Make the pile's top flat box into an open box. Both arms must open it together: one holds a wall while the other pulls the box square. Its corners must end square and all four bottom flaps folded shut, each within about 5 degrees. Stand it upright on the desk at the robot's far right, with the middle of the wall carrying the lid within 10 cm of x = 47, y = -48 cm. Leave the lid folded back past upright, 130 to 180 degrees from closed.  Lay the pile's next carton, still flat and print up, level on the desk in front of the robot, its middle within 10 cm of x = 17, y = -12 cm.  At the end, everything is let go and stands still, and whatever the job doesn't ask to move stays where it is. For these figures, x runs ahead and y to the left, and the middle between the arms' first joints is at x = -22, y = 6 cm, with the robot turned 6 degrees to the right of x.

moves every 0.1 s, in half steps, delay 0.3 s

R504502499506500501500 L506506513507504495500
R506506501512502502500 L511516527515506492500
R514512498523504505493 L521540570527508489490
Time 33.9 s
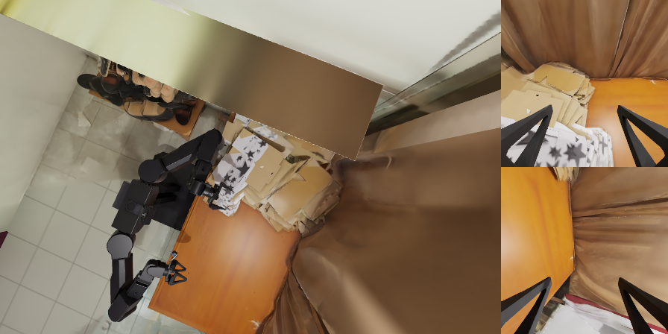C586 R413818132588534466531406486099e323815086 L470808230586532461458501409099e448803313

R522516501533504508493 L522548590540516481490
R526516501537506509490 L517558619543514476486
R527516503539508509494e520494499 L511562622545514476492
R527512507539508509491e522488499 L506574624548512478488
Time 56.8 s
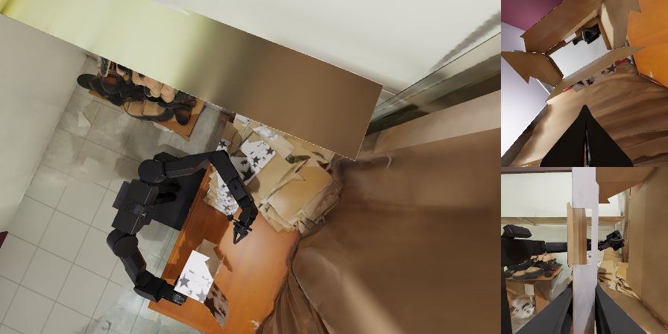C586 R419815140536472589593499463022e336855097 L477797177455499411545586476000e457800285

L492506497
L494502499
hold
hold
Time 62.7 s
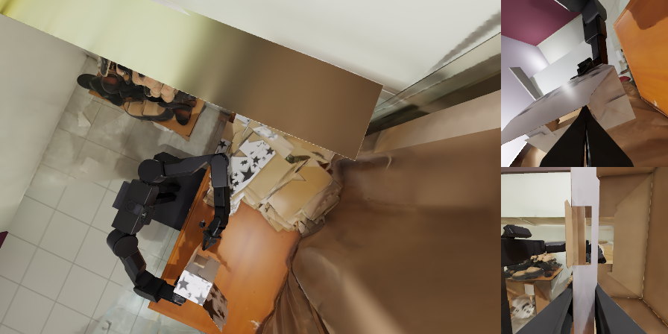C586 R419815140536472589593499463022e336855097 L436814167448505414544587478000e457796282

L421478528
L418484490
L451488444
L477486418499506496500
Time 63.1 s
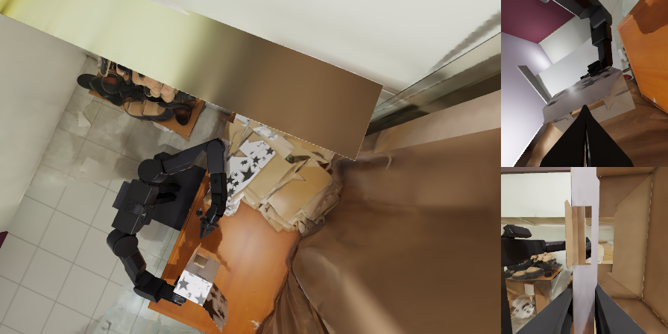C586 R419815140536472589593499463022e336855097 L432808181450503414544587477000e453794298

L532484399
L577484395498494496500
L594486413498490498500
L588490434498488500500e503494445
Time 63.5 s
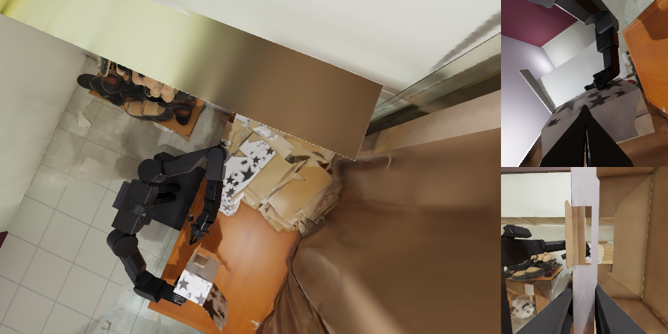C586 R419815140536472589593499463022e336855097 L419807173446503416543587476000e455791289

L588496497498490500500e499496504
L596502542502490498500
L607500581502488498500
L615498596500486500500
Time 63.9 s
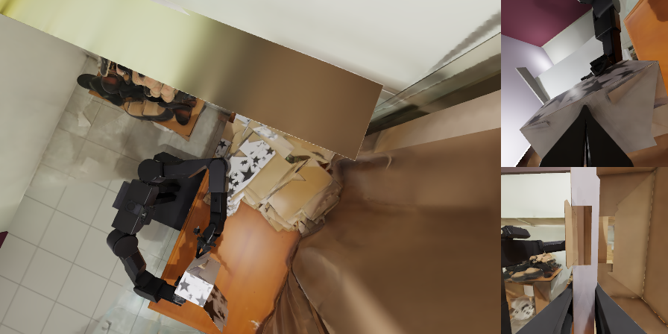C586 R419815139537471589592500462022e336855097 L429805158445502416543586473000e457791275

L592500573500488500500
L569506548500490500500
L539506523500494502500
L527504509500492502500
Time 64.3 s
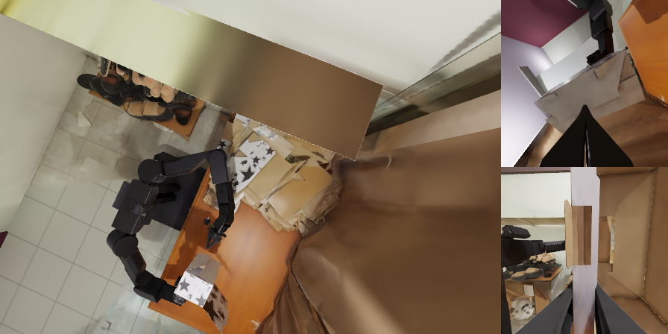C586 R419815139537472589592500462022e336855097 L442804170445503416544586474000e456791285

L525502507500492500500
L523504507502494500500
L523504507
L523502507502494500500
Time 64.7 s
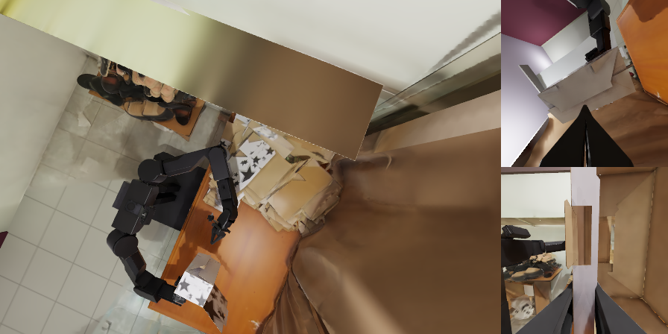C586 R419815139537472589592500462022e336855097 L447805175447502415544586474000e455793289

L521502505
L512500502
L506498501
hold
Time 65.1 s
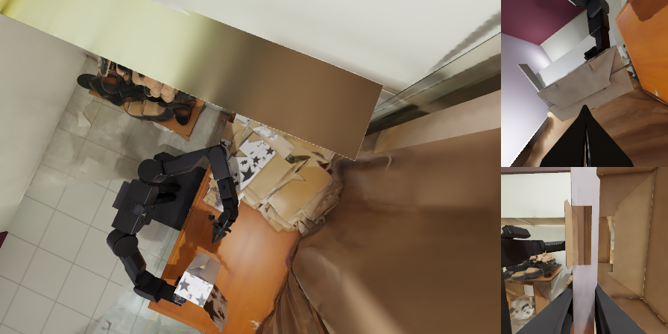C586 R419815139537472589592500462022e336855097 L449805176448502415545586475000e455793290

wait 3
R507510489495504507490 L514504514500496502514
R513520476490508513490 L528510527501492504506
R524538449479516527490 L554520560503486510505
R535548425470524536490 L571532582504482514500
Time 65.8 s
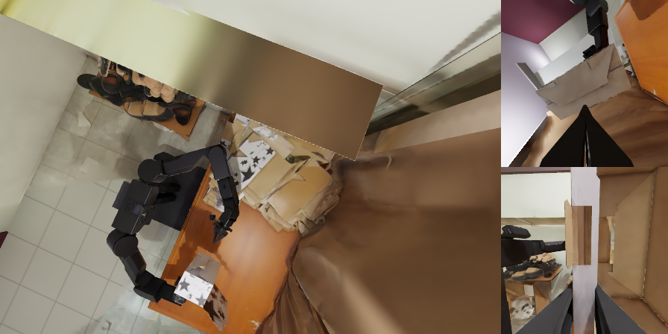C586 R419815140537472589593500462022e335854096 L450805176449503414545586476001e454793291

R543552408469528540490 L581542601506476515505
R543554408469528540490 L580546605506474517505
R543558410469530542490 L568540608506476515506
R541558408467530542490 L562540609506478517500
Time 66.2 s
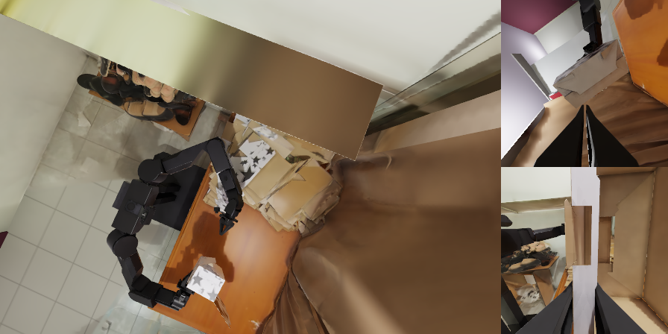C586 R423825132548496588587511453022e332847093 L461808189457501410541589482003e451795301

R539554408469528540490 L555540614506478517506
R541550408469528538490 L549540617506476515500
R541552408469528540490 L539538620506476517506
R541550412471528540490 L534538621506476517500
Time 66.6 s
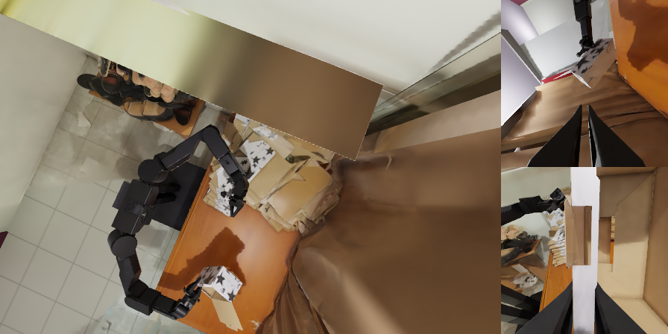C586 R431839117558533574572523434022e332838090 L475814211472501404533594491010e444798318

R546552420471526538490 L524538622506476515506
R547554423473526538490e564460500 L518540623506478517500
R546552422473526538490e571452503 L508542624506478517506
R539554412469526542490 L503544623506476515500
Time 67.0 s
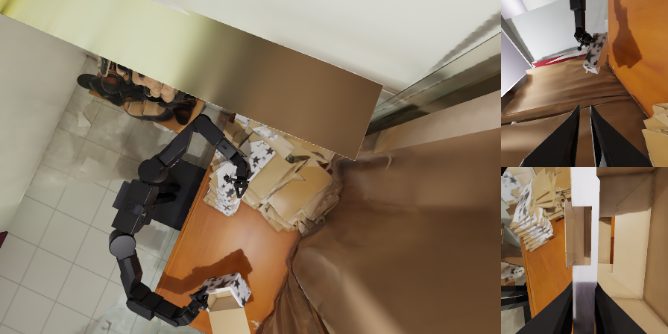C586 R437850101555564553553523418022e337833088 L482820232487502401525597498015e434799331

R539556424474526536490 L492548624506476517506
R539562439478524531490 L484554625506478517500
R521570461488516520490e559484519 L473560622506478517506
R515572476497510508490e540492513 L471568621506478517500
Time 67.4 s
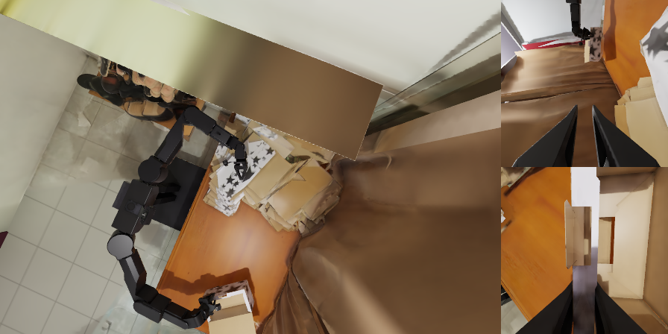C586 R445864084537590524530512405022e352825090 L485827261505506400513599506023e418801344

R497570478497506508490 L461578620506478517506
R498562484499506504490 L457588620506476517500
R500554498 L446596616506476519506
R494556503 L443600610508478519500
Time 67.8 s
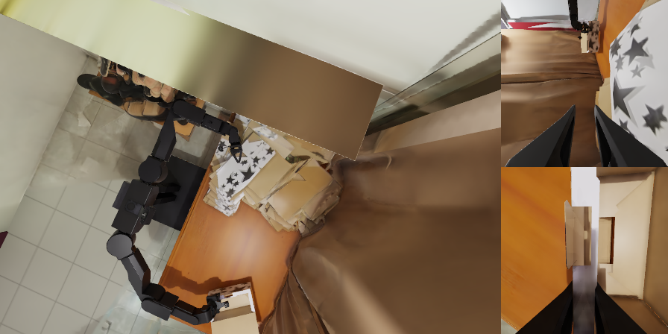C586 R449878078527595513521507403022e363824093 L480839286519511402500599511029e403802352

R494542499 L454580580506484515500
R496528497 L469558554505488511500
R496520497 L484528520502496504500
R496518499 L493512505e512492497
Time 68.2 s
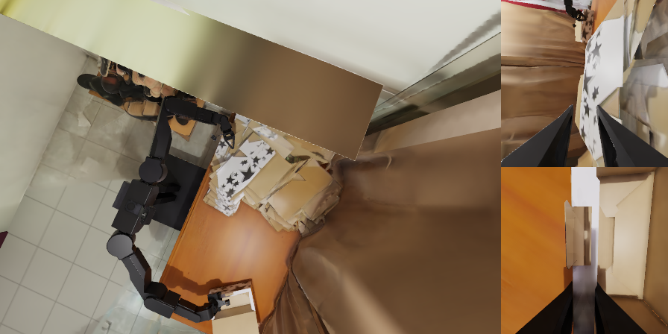C586 R450886077528595512521507402022e365826094 L470856308532517407488598513035e393801356

R496518499 L498504500e512492497
R496518499 L499504496
R496518499 L505496493
R496516499 L503498494
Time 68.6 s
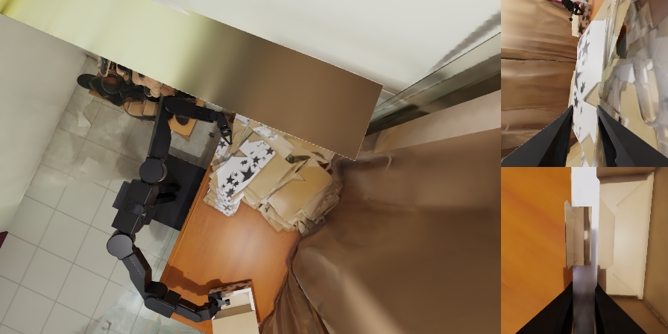C586 R450886077528595512521507402022e365827094 L466861314536519409484598514035e393801356

R496514501 L503496494
R496510501 L503500494
R498506500 L501500494
L499502496
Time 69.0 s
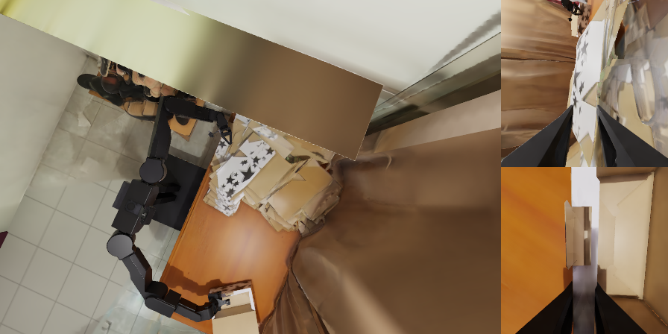C586 R450888077527595512520507402022e366827094 L466861314536519409484598514035e393800356

hold
hold
hold
hold
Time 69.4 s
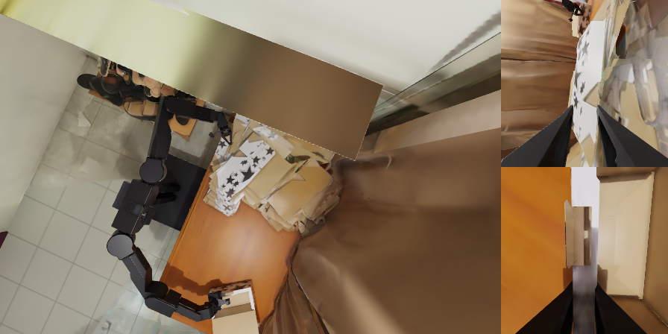C586 R450888077527595513520507402022e366827095 L467861313536519408484598514035e393800356

hold
R500502500
R500506500
R500510500
R500500500
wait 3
L505510491
L510518483504500498500
R500496502500500498516 L520540467508500497500
R500494502500500498516 L521556459510498497500
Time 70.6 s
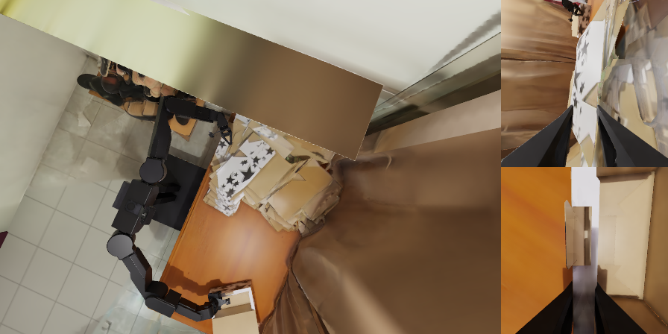C586 R450889077527595512520507402022e366827095 L467861313536519408484598514035e394800355

R494472499500498498518 L520554453508500499500
R487448492500498498507 L520538453506502501500
R482412488 L519518457504500499500
R477386479499502492500 L517508458500500498500
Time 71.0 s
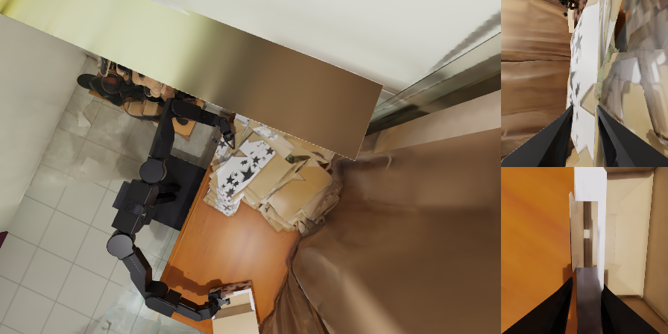C586 R449889077526596512519507402037e365827094 L472867306538521410489598518035e402802353

R478364483498500488500 L506494467491504491500
R475364495497498488500e440434475 L498488472484506484500
R470378506497498490500e441434477 L495494491482502484484
R461390507493496495500 L493496505482502482484
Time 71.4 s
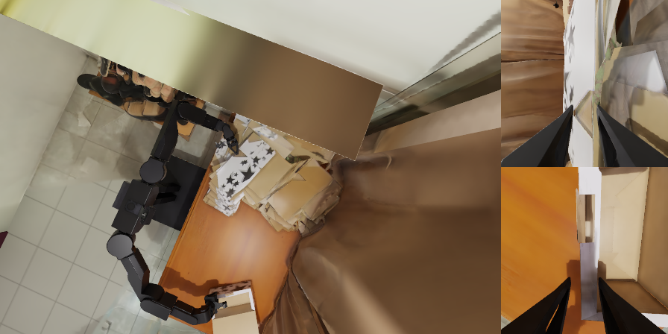C586 R444879076523597513519509402041e359824092 L477870298540520410492598519035e409804350

R473422509497496494500 L496492513486502482478
R485446508497496492500 L495496511490502487488e509520495
R497460504499498492500e483460496 L493476511495500493487e483500510
R496466499499498494500e488454498 L489460511498498496489
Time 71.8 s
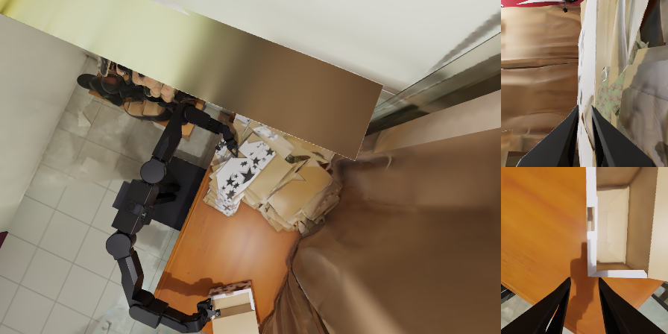C586 R437861076525596512518508402041e350814088 L476865295538500407508600503015e415807347

R490472487494500499500 L484418500497498494489
R495478493 L476394487498498496489
R497478494 L473382447495500495490
R498476496499500494500e490472499 L467394415495502495490
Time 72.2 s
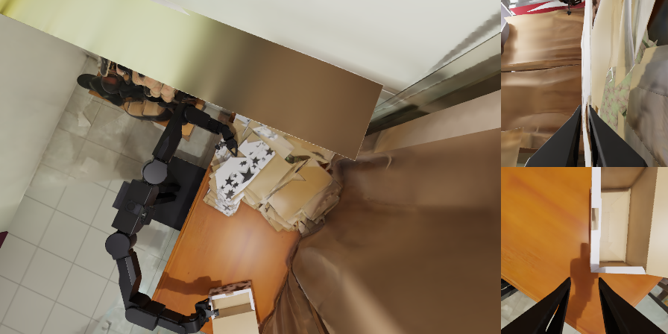C586 R437858077525596512520508402041e349810088 L475862296537496407511599500011e413807348

R500478498e492468501 L452428379494506501490
R495488495 L446452362496506502490
L439466351497508506490
R500504502 L438468349499510504490
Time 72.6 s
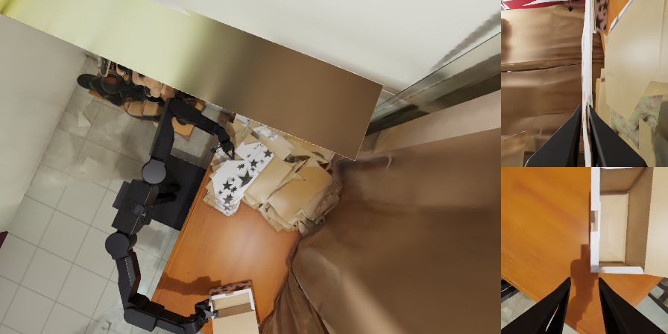C586 R437856077527595513519508402041e348808088 L472848289540499408510599503011e401799353

L437470339499512504490
R498504502e502474504 L435470341497512506490
Re502470504 L434468343499512504490
R497494494 L434470345499512504490
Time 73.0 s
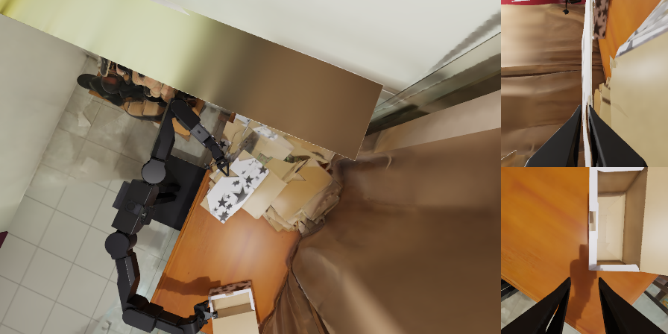C586 R436855077527596512519507402041e347805088 L463846260542506409503600508011e404801352

R502494498 L432466345499512504490
L432470349499512506490
L427478358499512506490
L427492366501510506490
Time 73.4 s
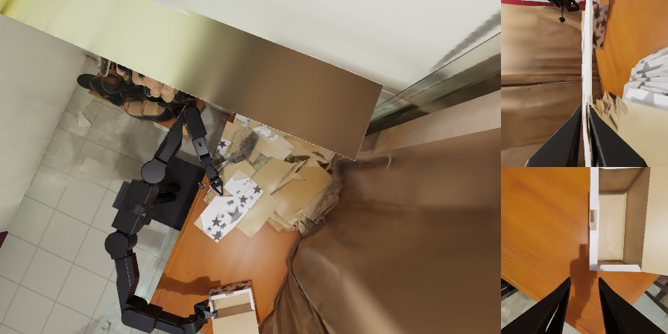C586 R436855077527596512520507402041e348803088 L455846231541513410496599512011e421808343

Re502476504 L420508381503510510490
Re504476503 L417520390505510511490
R495500495 L416530396505510511490
L414540398508510513490
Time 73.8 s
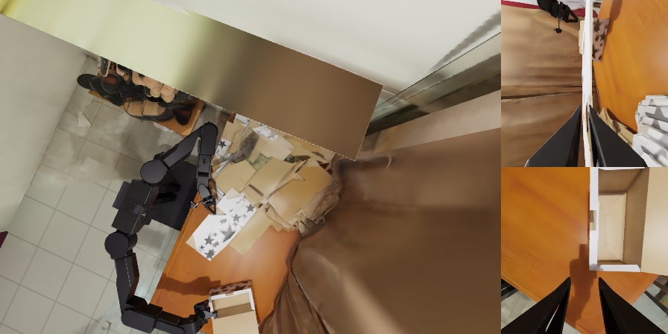C586 R436855077527595512520507402041e348802088 L444847205539518410489598515011e442817321

L419552399510506517490
L431556400512502515490
L437554401512502515490
Re504482503 L439552403510502513490
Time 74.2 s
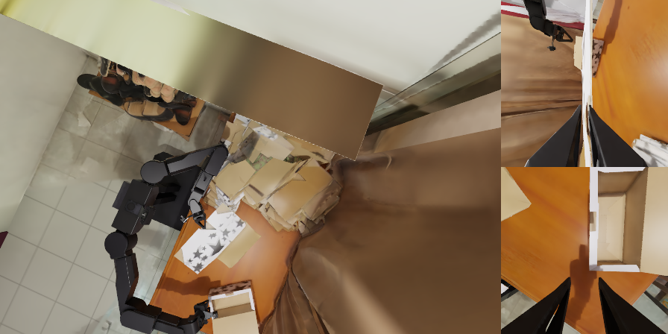C586 R436854077527595512520506402041e348799089 L428852183533525409481596519011e455827292

Re504480503 L461542428507500507490
R499494496 L474534453507500505490
R504496501 L498520482506498503490
R504496503 L507512495
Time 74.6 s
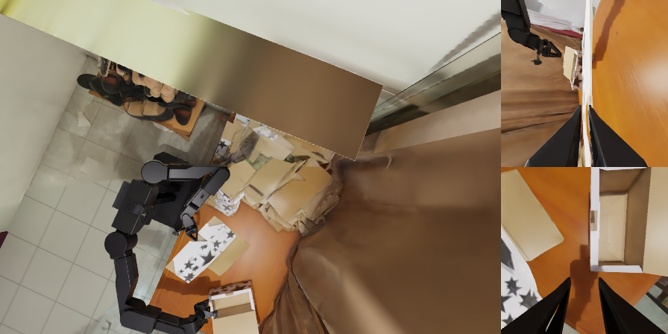C586 R436855077527596512519507402041e349799089 L414861164528533410472593526011e456836265

R502498504 L506506499
L504504499
L504504499
L504504499
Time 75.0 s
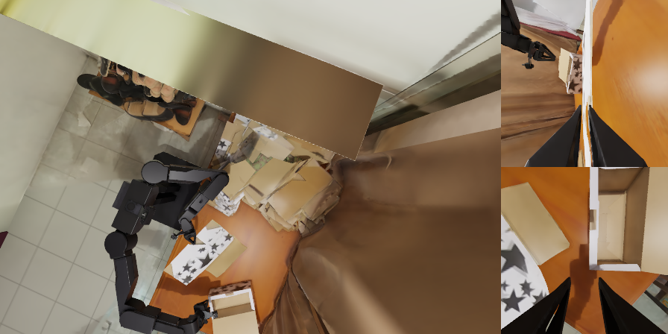C586 R436855077527596512520507402041e349797089 L412864160527536411470591528011e455839258

hold
hold
hold
hold
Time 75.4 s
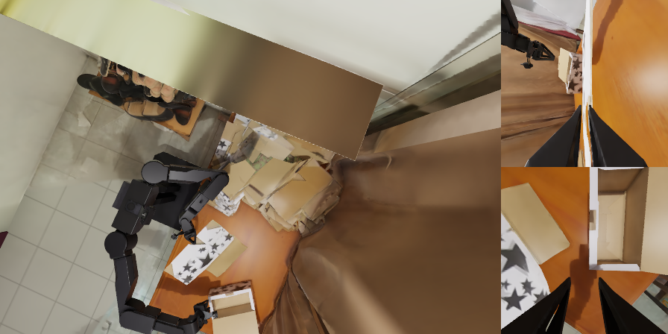C586 R436855077527596512519507402041e349797089 L412865160528537411470591528011e455839258

hold
L500508500498500498490
L500518500
L500538502498500496490
L499558504495502495490
L497572508504502498508
L502572512510500499500
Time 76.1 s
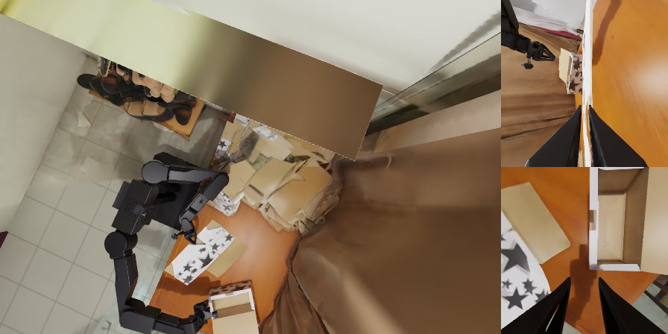C586 R436855077527596512519507402041e349797089 L412866160528534410472592527011e454840258

L503560512518502500518
L500558514526502501518
L498550512532504500530
L499544508534504500520
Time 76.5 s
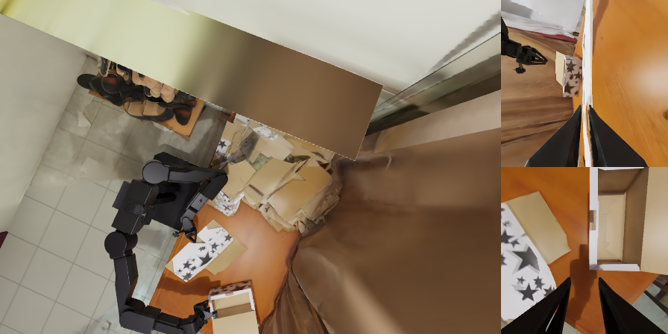C586 R436855077527596512519507402041e349797089 L410877160526536410475592530014e452845258

L500530500530506496515
L498532500528506498506
L499536504530506498500
L502534504530506498500
